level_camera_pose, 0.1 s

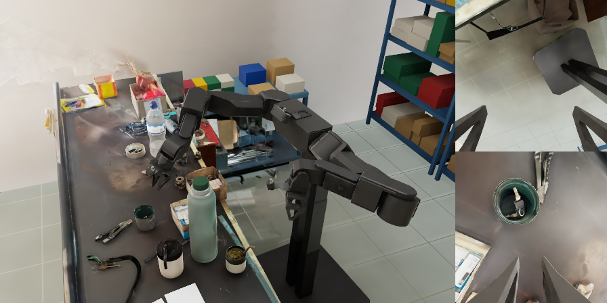R -266 1017 1259, -41 90 -16, -80 -27 54, 25. L 226 1030 1150, -13 99 1, 10 0 100, 99. Base. Camera 1156, 0 56 83, 100 0 0
R434754565459590484420473554025 L556758538487599501510500600099 B500500500

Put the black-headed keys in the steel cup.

R433754565458589484420473554024
